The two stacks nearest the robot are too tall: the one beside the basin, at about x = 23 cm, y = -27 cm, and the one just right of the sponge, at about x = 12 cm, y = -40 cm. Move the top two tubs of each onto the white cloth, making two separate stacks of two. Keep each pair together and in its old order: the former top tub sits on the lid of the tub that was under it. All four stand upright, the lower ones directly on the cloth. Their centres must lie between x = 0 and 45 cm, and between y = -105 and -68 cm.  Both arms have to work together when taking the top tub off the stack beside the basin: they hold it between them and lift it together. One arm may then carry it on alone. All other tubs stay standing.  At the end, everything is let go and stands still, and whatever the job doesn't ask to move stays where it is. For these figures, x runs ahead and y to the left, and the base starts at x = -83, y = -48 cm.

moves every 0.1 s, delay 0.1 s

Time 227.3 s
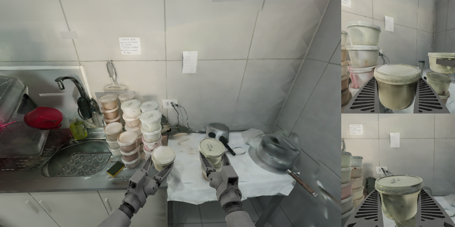C530 R547627372496500600600500504100e581599212 L488636368545500589589500455102e433601218 E500530

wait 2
L506505503
L512510506
L519516510499499500490
L523519513
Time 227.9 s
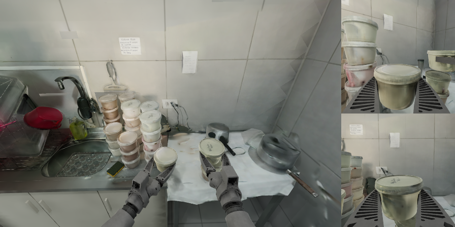C530 R547627372496500600600500504100e581599212 L492641370545501589589500455102e435603221 E500530

L520515511499499500490
L519515512
L522519513499499501490
L522518513
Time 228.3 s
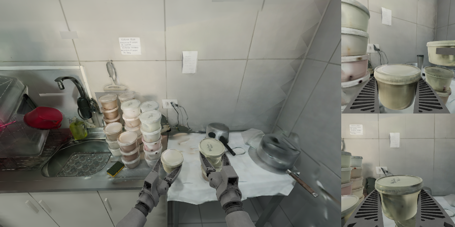C530 R547627372496500600600500504100e581599212 L501649375544503590590500456102e440605229 E500530

L522516514499500500490
L524518514
L523517513499499501490
L522518513498499501490
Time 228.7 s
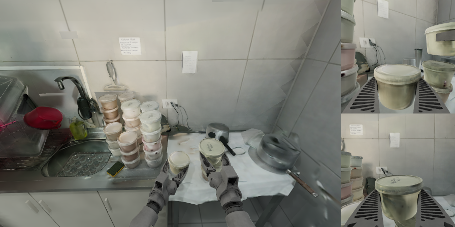C530 R547627372496500600600500504100e581599212 L510657380543505590590500457102e444606240 E500530

L522522513
L516516510499500501490
L509514507498500502490
L505521503496500502490
